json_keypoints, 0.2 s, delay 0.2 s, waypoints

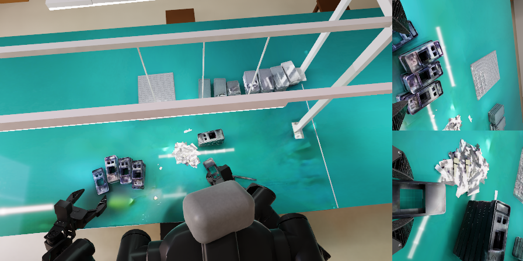R 343 -58 34, 64 30 -71, 42 -91 -1, 55. L 263 457 212, 76 -28 -59, -34 -94 0, 92. Camera 59 43 1290, 38 -2 -93, -9 -100 -1
{"right": {"points": [266.0, -95.0, 118.7, 327.0, -24.7, 34.3, 358.4, -92.3, 33.6]}, "left": {"points": [172.0, 490.7, 283.2, 243.6, 404.5, 212.5, 282.3, 510.1, 212.3]}}

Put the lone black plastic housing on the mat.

{"right": {"points": [267.8, -97.4, 113.5, 331.0, -31.9, 29.0, 358.2, -89.5, 28.7]}}
